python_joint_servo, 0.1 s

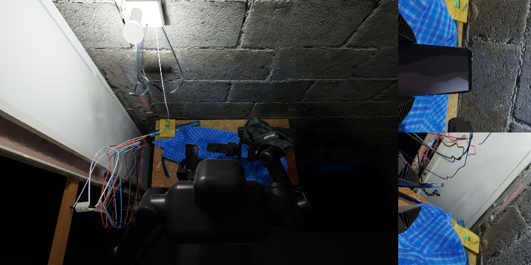R joints 2 -30 11 -122 -68 59 23, 331 4 184, 18 95 -24, 58 -31 -75, 27. L joints 49 28 -25 -142 14 12 30, 270 101 132, 89 -18 -43, -13 -98 15, 72. Camera -36 55 1306, 37 0 -93, -1 -100 -1
right.servo_j([0.033, -0.532, 0.197, -2.121, -1.185, 1.030, 0.403])
right.gripper.move(0.027)
left.servo_j([0.853, 0.488, -0.443, -2.472, 0.241, 0.215, 0.516])
left.gripper.move(0.072)

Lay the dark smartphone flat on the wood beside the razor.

right.servo_j([0.025, -0.447, 0.141, -2.060, -1.290, 1.093, 0.226])
right.gripper.move(0.022)
left.servo_j([0.903, 0.483, -0.407, -2.553, 0.313, 0.385, 0.584])
left.gripper.move(0.055)
